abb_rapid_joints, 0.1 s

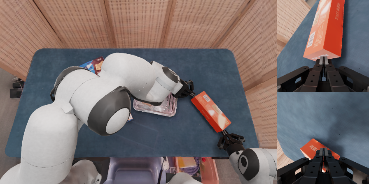R joints -30 3 -18 -168 128 139 -75, 286 -453 47, 72 -4 -69, -41 78 -47, 1. L joints -18 49 -23 -99 -78 143 137, 489 -284 44, -13 -84 -53, -62 49 -61, 1. Camera 161 2 839, 35 3 -93, 12 -99 1
T_ROB_R: MoveAbsJ [-30.0,3.4,-17.8,-167.6,127.7,139.2,-74.9], vmax, fine, tool0;
T_ROB_R: g_MoveTo 1.2;
T_ROB_L: MoveAbsJ [-18.4,48.8,-22.6,-99.0,-78.2,143.4,137.3], vmax, fine, tool0;
T_ROB_L: g_MoveTo 1.3;

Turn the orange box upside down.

T_ROB_R: MoveAbsJ [-29.6,4.9,-17.3,-166.7,126.2,139.6,-72.3], vmax, fine, tool0;
T_ROB_R: g_MoveTo 0.4;
T_ROB_L: MoveAbsJ [-19.5,49.0,-21.5,-98.7,-75.7,143.0,133.5], vmax, fine, tool0;
T_ROB_L: g_MoveTo 0.0;
